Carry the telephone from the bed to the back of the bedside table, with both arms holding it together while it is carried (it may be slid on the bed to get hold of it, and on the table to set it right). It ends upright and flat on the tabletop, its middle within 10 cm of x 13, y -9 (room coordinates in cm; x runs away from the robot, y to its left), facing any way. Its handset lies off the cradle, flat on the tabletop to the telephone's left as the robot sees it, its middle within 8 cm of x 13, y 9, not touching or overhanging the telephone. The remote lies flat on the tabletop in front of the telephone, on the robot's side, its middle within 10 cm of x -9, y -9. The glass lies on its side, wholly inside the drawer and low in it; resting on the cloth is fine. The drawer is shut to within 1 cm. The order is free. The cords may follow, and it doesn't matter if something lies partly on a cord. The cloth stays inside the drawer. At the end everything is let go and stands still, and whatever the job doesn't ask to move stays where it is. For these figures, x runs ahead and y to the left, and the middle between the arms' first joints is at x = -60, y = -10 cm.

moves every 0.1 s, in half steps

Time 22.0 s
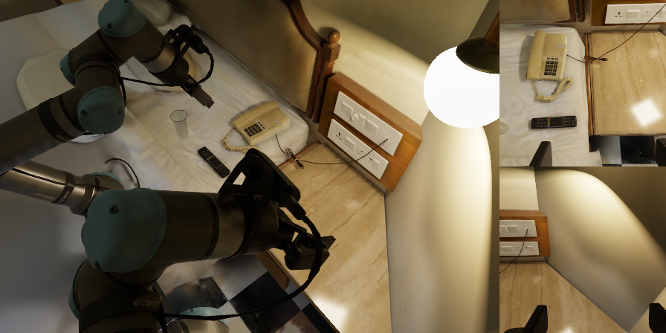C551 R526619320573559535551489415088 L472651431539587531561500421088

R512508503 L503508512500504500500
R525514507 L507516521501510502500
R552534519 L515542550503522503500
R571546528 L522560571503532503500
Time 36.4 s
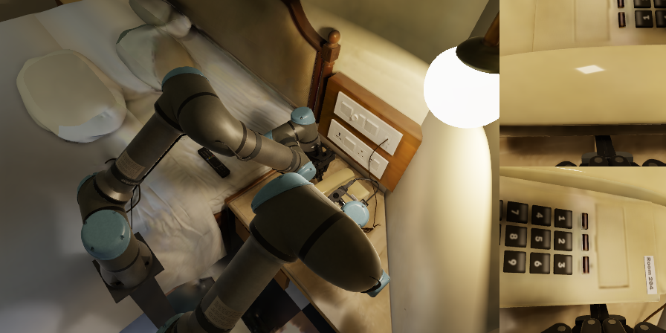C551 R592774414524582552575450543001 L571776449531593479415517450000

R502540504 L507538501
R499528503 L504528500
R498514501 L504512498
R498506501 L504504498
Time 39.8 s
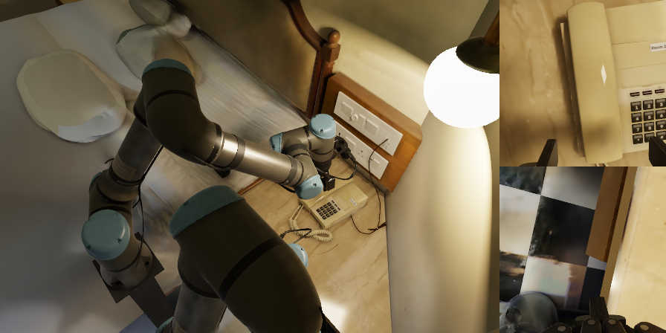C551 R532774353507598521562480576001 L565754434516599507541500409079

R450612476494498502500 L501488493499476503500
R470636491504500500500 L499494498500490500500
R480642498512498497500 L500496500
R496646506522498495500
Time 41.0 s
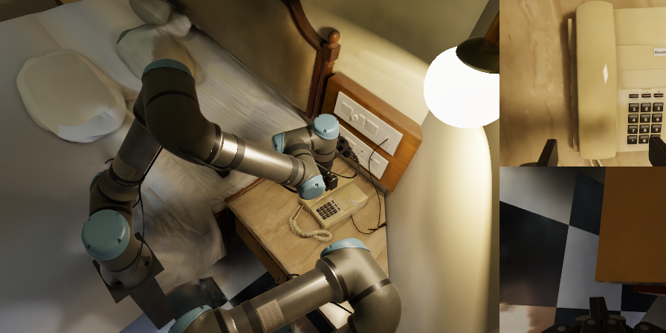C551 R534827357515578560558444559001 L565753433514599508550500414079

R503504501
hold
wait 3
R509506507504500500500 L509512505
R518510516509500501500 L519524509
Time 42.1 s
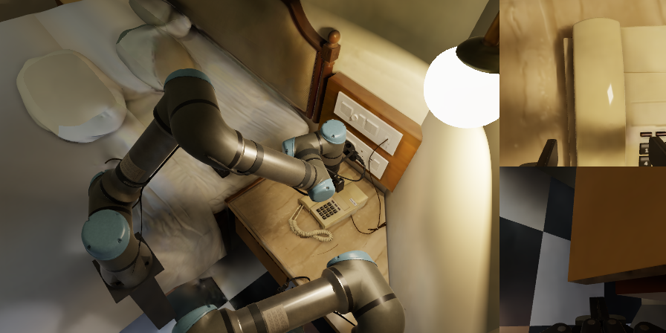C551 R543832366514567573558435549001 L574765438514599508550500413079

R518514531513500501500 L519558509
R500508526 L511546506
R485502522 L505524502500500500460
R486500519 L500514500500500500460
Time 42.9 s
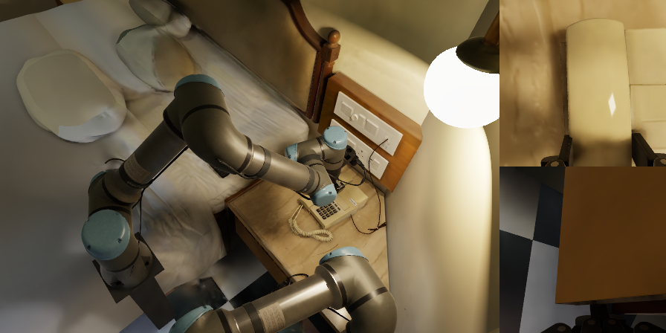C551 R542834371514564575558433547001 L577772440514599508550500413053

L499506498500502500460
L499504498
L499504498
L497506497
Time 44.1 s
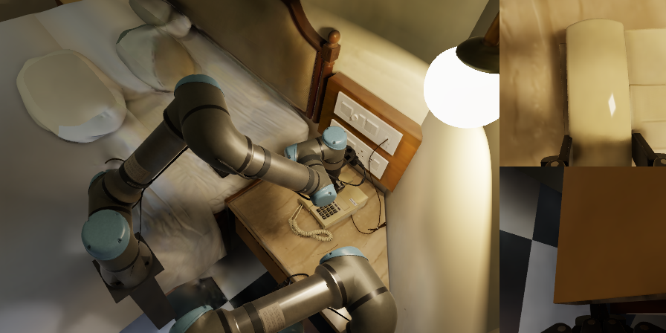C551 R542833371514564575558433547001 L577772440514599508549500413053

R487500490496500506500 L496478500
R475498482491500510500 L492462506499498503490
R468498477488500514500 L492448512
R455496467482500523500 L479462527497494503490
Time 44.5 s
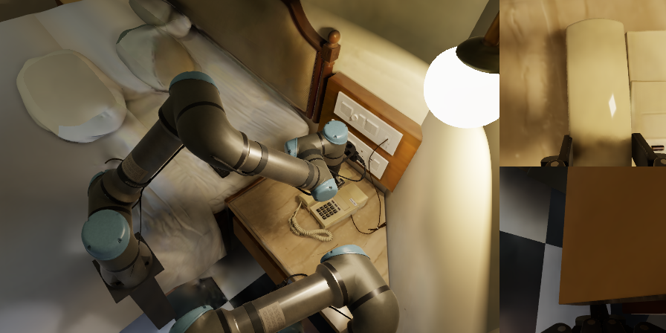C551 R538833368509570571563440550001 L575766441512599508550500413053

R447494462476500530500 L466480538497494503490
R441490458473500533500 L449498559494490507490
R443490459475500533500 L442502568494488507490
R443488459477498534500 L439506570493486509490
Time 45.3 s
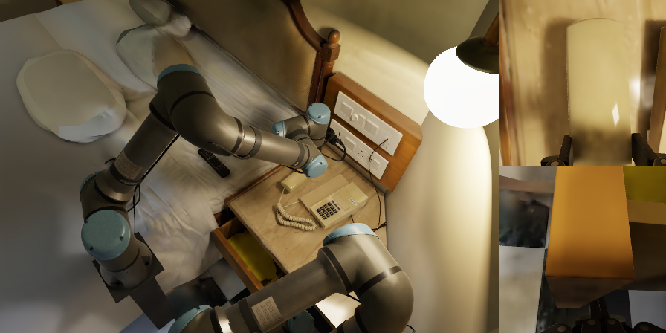C551 R517828353476585547578488562000 L559771459504600502559500419053

R436478453477498532500 L493546509499498503490
R437480455479500531500 L497538503
R442480455480500528500 L499532503
R443482459482500523500 L499516503500500500522
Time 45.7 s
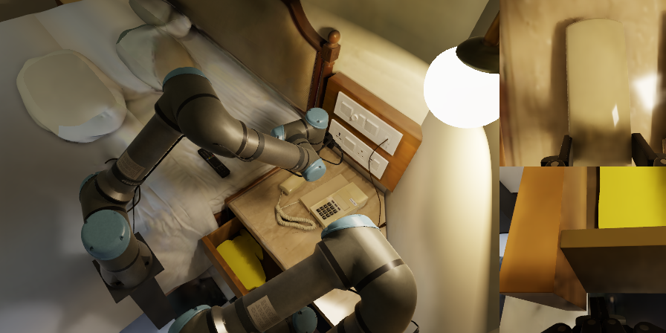C551 R506825345459584536578511562000 L558777460503600502560500420053

R445482458481500521500 L500508500500500500522
R458486468486500517500 L500500500500500500522
R467490475488500514500 L500500500500500500515
R486496488496500506500
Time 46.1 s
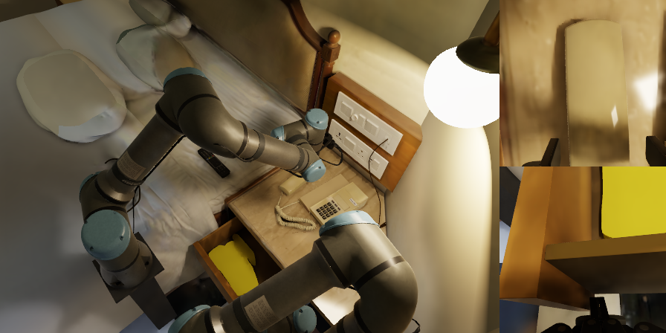C551 R499822340451582529576524561000 L558778460503600502560500420075

R493498494
hold
hold
hold
R508502492 L500484500
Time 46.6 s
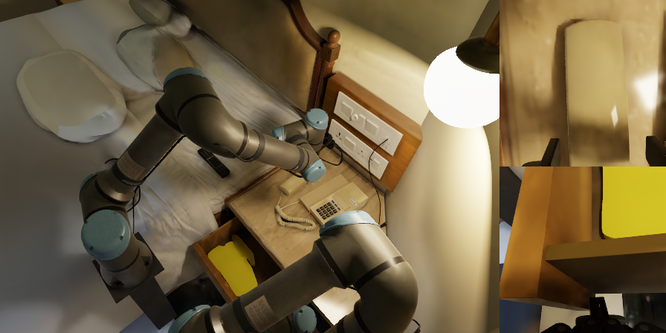C551 R499822340451582529576524561000 L558778460503600502560500420075

R517502484 L500468500
R522498480499494498500 L494442501502498499500
R520492481500488496500 L489428505504496498500
R514480487504470485500 L459436511514486496513
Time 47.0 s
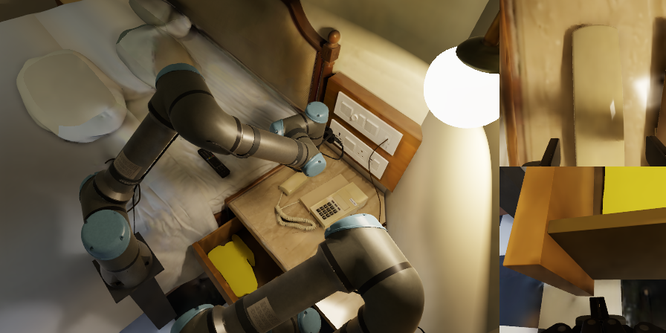C551 R502822337450583527574524563000 L557770460503600503561501420075

R509472492508456479500 L435456517520478496513
R507462495510440472500 L396468525534466494513
R508458494511434471500 L376468532540460492500
R508456494511430469500 L356468534546452491500
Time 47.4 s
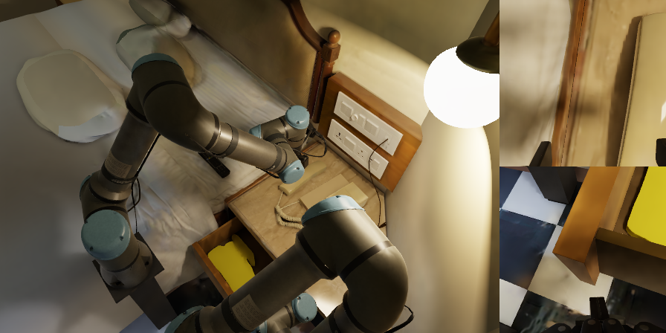C551 R503815335458589515548508588000 L537762465503597525577514438088

R508456494513430468500 L356468536546452491500
R508456494511430469500 L354468535548450490500
R510456493513430468500 L355468537548452490500
R511456495513430468500 L352468535548450490500
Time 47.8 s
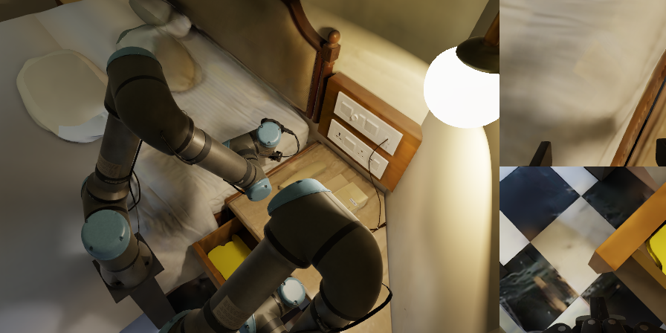C551 R505807334471596506506496600000 L510757472496585553593523470088

R508456494512430467500 L354468535546452491500
R509456496511432469500 L352468535546452491500
R509458496511434469500 L352470535546452491500
R509464496509444476500 L351470534548450490500
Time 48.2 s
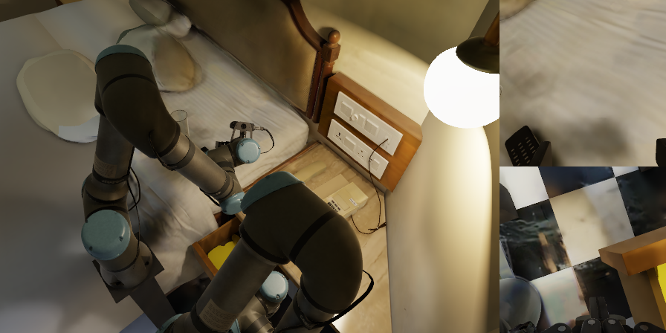C551 R506799333488599504463492592000 L483752479481567572598521506088

R506470498508454479500 L351468534548450490500
R504480500505470487500 L353468533546452491500
R503486501504480489500 L356470534544454492500
R502494499500492496500 L377474527538460492500
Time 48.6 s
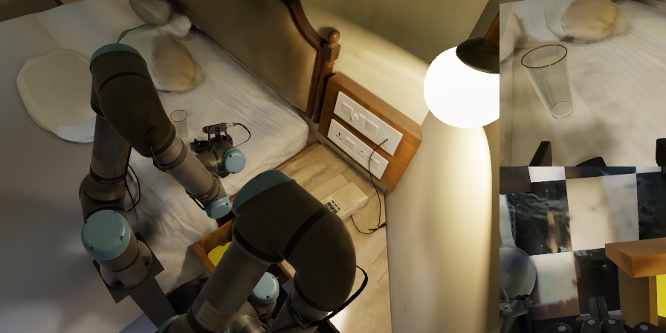C551 R507796333495600506446493584000 L457746485461546580591509540088

L397480523533466495500
L432488514522478495500
L455492511514486498500
L480496504506494499500
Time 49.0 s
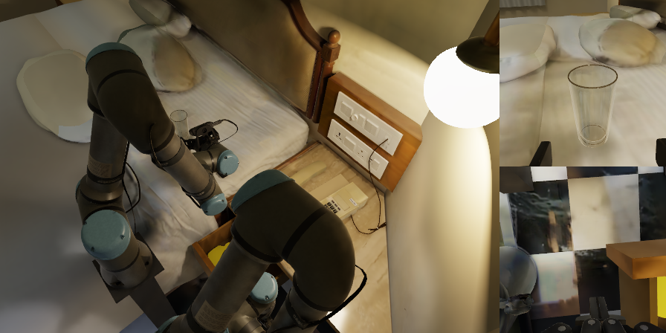C551 R507796332496600505445493583000 L445744487451536579585500552088

L492498501
hold
hold
hold
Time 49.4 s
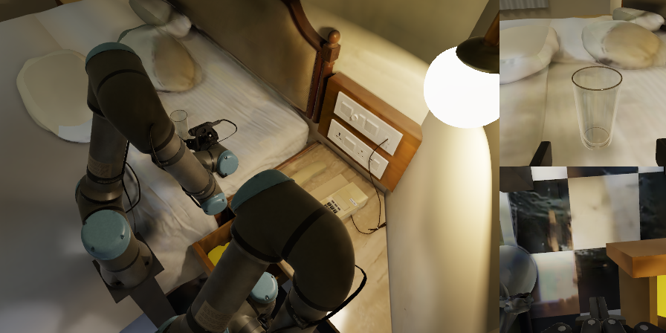C551 R507796333496600506445493583000 L444744487450536579585500553088

L494504511
L486508523
L469522550
L458530570
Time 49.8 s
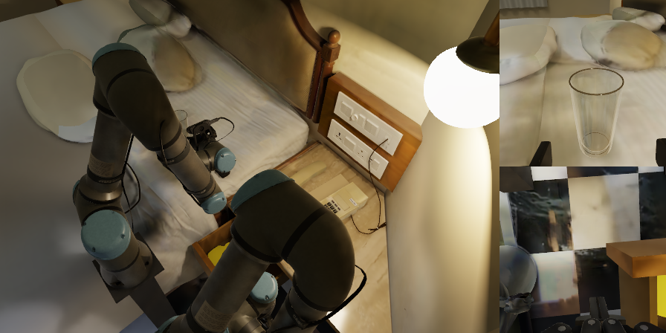C551 R507796333496600506445493583000 L441746493451536579585500553088

L454534574
L457528567
L462526558
L464528557
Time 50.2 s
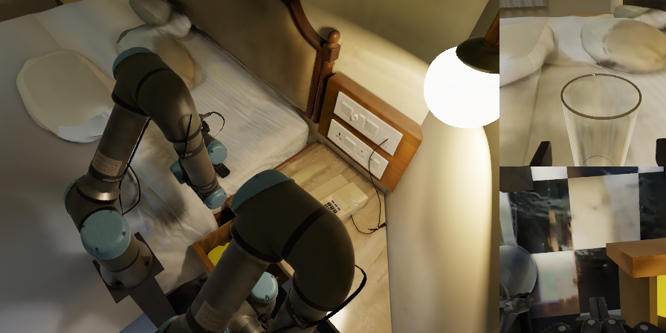C551 R507796333496600506445493583000 L434751505450535579585500553088

L473524542
L480516530
L490508513500500500460
L494504507500500500460
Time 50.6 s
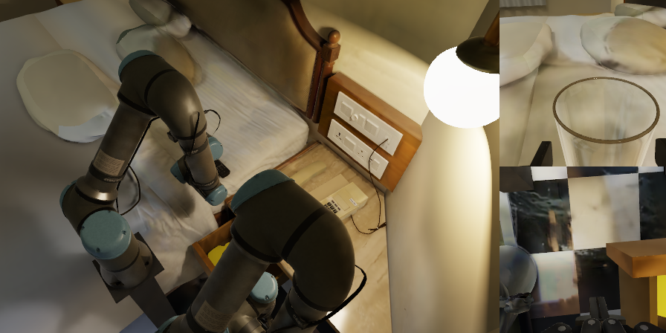C551 R507796333496600506445493583000 L431753510450535579585500553079

L497504499500500500460
L497502499498500501460
L499502498498500501460
L499502498498500501460
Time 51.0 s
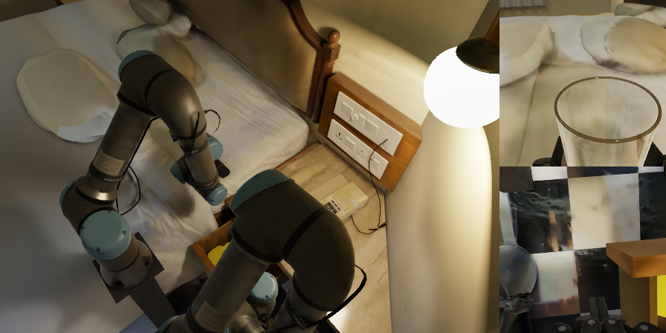C551 R507796333496600506445493583000 L431753510450535579585500553062

L500502500499500498460
hold
hold
hold
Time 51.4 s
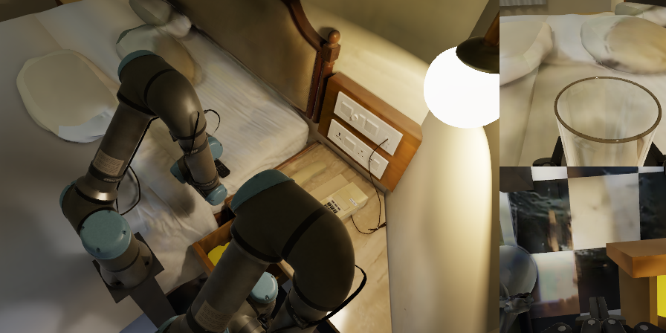C551 R507796333496600506445493583000 L431753510450536579585500553062

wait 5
L500486500
L500472500
L502448495
L504438489497500499490
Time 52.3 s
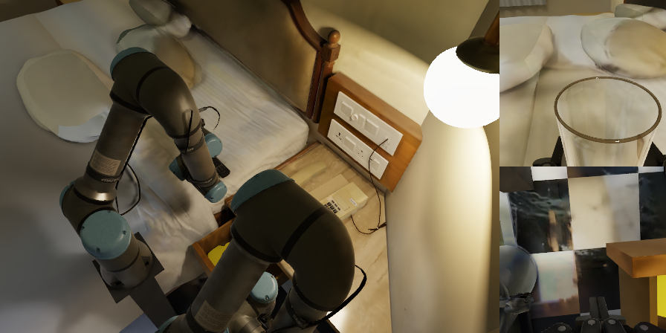C551 R507796333496600506445493583000 L431750510451536579585500553062

L514452468493500494490
L522474449487500490490
L538498412478498484490
L548502390472498480490
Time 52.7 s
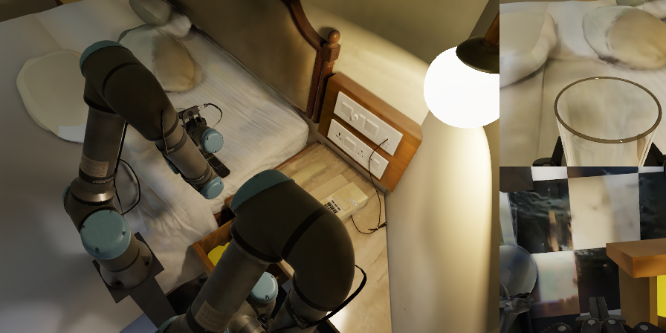C551 R507796333496600506445493583000 L435744499453548574584500554062

L559508368468498477490
L560510365468500477490
L561510363466498476490
L561510363466498476490
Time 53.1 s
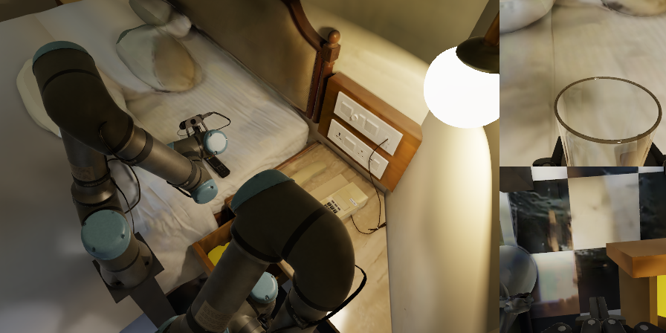C551 R507796333496600506445493583000 L446746474461569561584499555062

L561510363466498476490
L561512363466498476490
L561512363463498475490
L561510363463498475490
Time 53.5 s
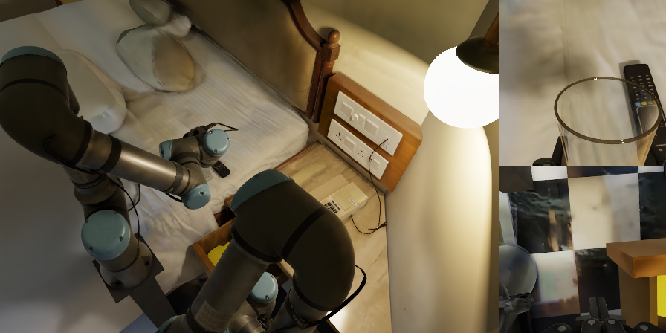C551 R507796333496600506445493583000 L455748452470584545583499556062

L560510361466500476490
L561510363466498476490
L560512361466498476490
L561510363464498476490
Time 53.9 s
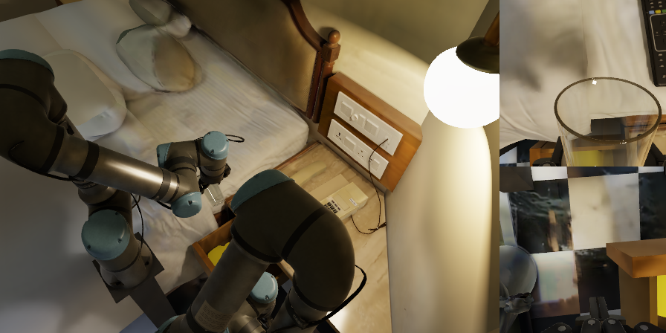C551 R507796333496600506445493583000 L468750424486597522582499557062

L562520366466500476490
L563528373466498477490
L562548382468498477490
L563560388469498479490
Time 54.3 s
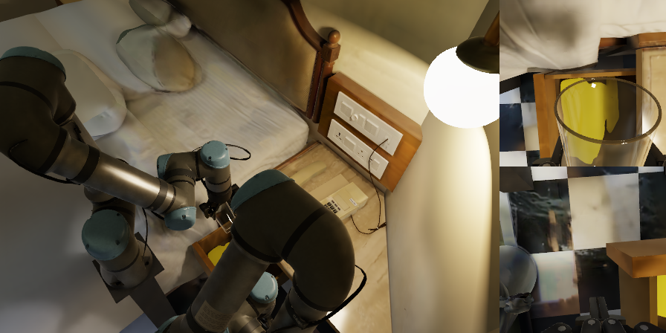C551 R507796333496600506445493583000 L479756401501600501581499558062

L563582399469500479490
L564592405470500480490
L552608423473500483490
L545614437479498487490
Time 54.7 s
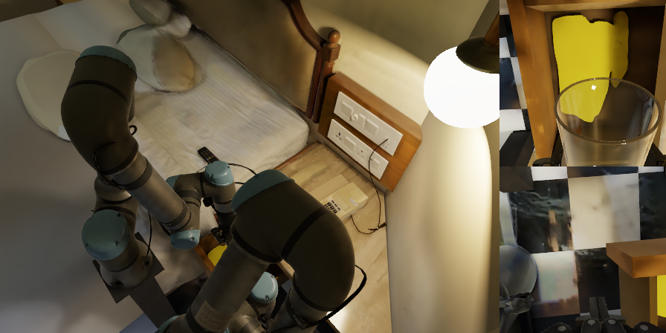C551 R507796333496600506445493583000 L490773385513598483581500559062

L524630464488498492490
L512638482495500498490
L501640497
L502634499
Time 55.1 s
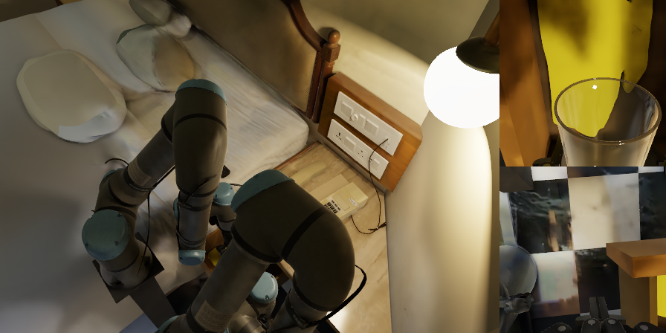C551 R507796333496600506445493583000 L492794382515597479581500559062

L500612500
L500592500
L500566500
L500556500
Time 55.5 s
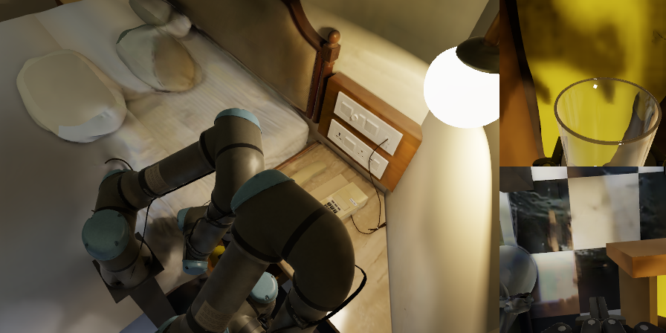C551 R507796333496600506445493583000 L492813382515597479581501559062

L500540500
L502532499
L500518500499500498517
L502508499499500498517
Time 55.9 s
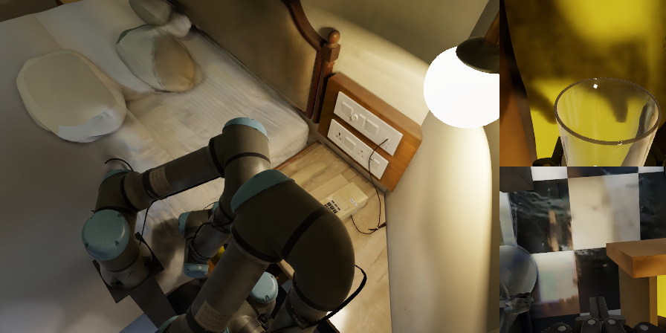C551 R507796333496600506445493583000 L492819382515597479581500559065

L500502500500500500517
L500500500500500500512
hold
hold
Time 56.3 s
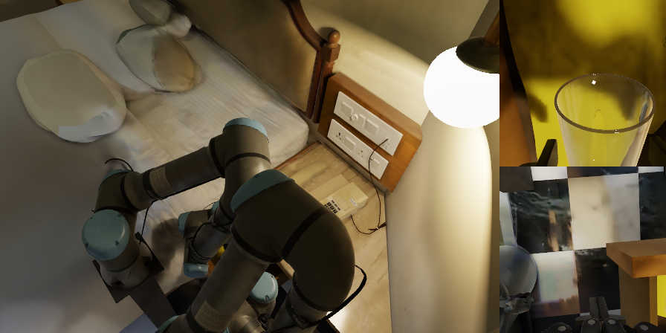C551 R507796333496600506445493583000 L492819382515596479581500559079

hold
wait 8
L500486500
L500472500
L503430501
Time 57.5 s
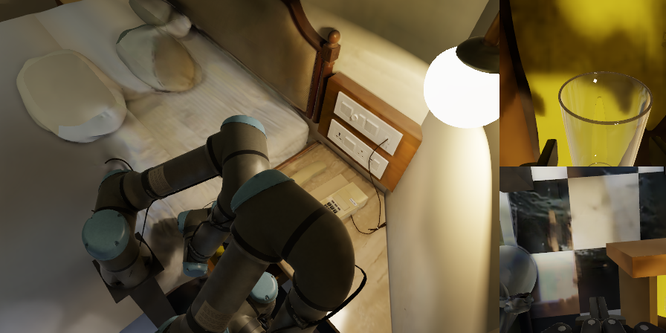C551 R507796333496600506445493583000 L492816382515597479581501559079

L503402501
L504370500
L504360498
L504356500
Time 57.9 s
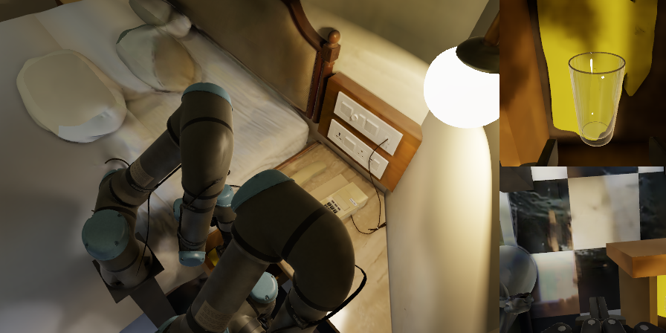C551 R507796333496600506445493583000 L492793382515597479581501559079

L503362501
L497384519502500499500
L492400536503498501500
L483428573506498504491
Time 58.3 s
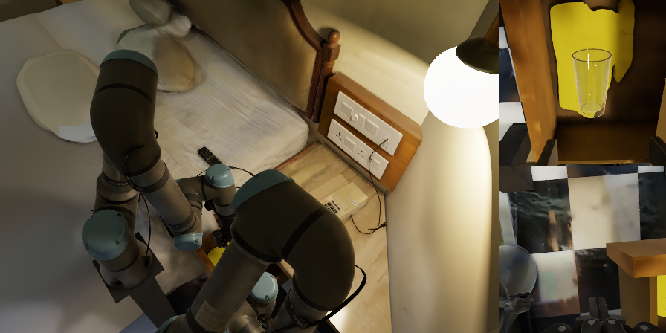C551 R507796333496600506445493583000 L490773386514597480580501559079

L480440596508498503491
L472452621509498505492
L468452627509498505500
R488500503502498499500 L466452634509498507500
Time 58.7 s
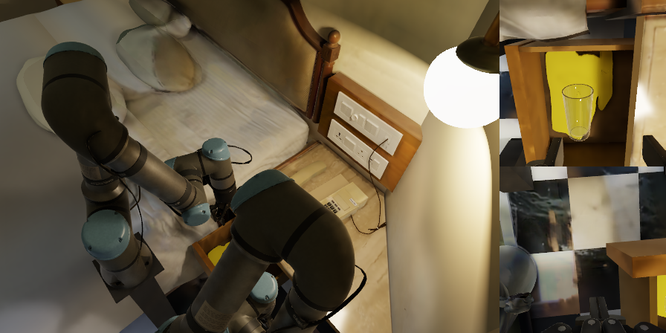C551 R507796333496600506445493583000 L485764407510598485580501560070

R475498508 L466452634511498506500
R437496516504494498500 L467452636511498506500
R412494523504490500500 L466454634509498507500
R402492525506488499500 L466452634509498507500
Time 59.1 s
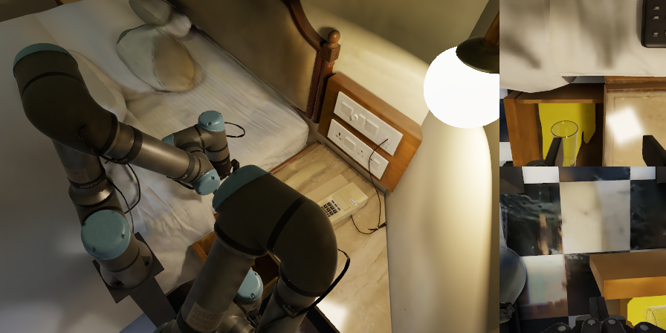C551 R496795336497600508441491580000 L478756431506599491579501562070

R410494524506490499500 L465452635509498507500
R435504517504494498500 L465456631509498507500
R454518509 L468458627509498505500
R482542503 L473464605509498505500
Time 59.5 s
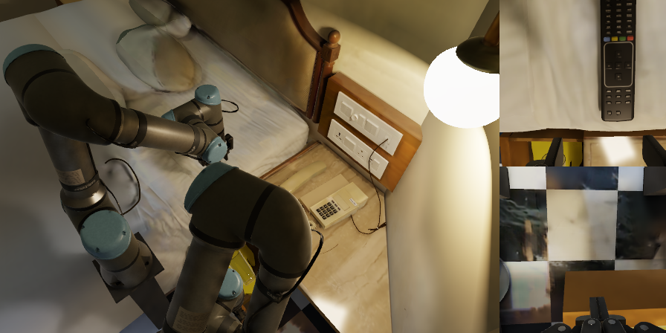C551 R485796339497599510438490578000 L472749455502600497578501563070

R492558501 L477468588506498504500
R499554498 L485480556
R499538498 L491486541503500501500
R499518498 L498494516
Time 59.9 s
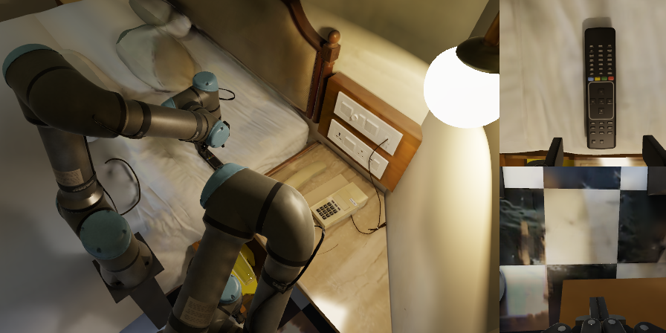C551 R484804339497599510438490578000 L469745465500600499578500563070

R500508500 L501496508
hold
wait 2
R512504508504500498500 L498510505
R522506516 L496522511
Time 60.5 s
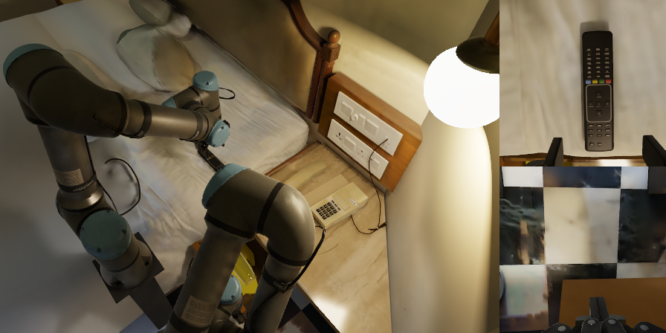C551 R485805340497599511438490578000 L469746466500600500578500563070

R544510531510500498500 L487552521
R555510542512502497500 L480574528
R566512548517502495500 L479582527
R564514548515502494500 L483574521
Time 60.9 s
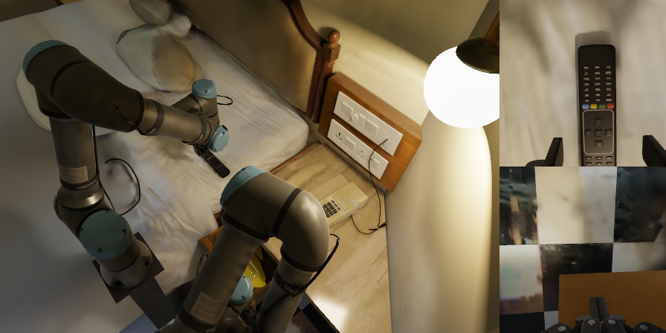C551 R495807347500598519438485577000 L466758470500600500578500563070

R565516546517502495500 L491566508
R564516548517504495500 L493562505
R563526545520504491500 L497548499
R560532544521504489500 L497536499
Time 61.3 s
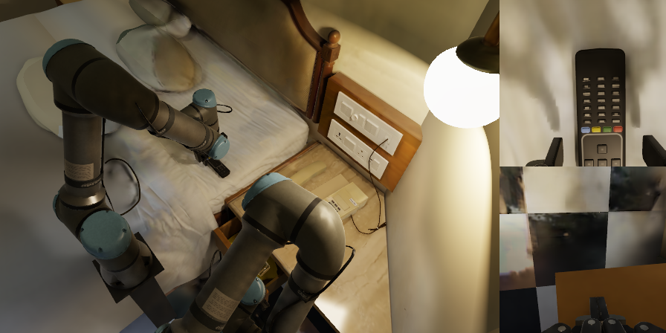C551 R506810356505595530439479576000 L466768471500600500578500563070

R556542539523506488500 L497518499500500500460
R554546540525506487500 L497508499500500500460
R551546537522506486500 L497500499500500500460
R548540536518506486500 L497500499500500500460
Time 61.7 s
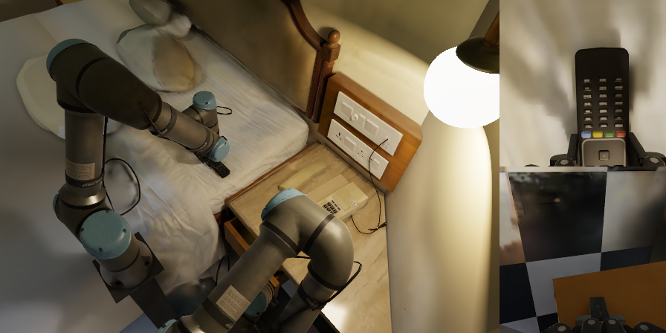C551 R516818363514589543440473575000 L466769471500600500578500563042

R544532531512506488500 L498500501500500500460
R541528528511506491500 L498500501500500500460
R531522521508504492500 L498500501500500500460
R528518519508502494500
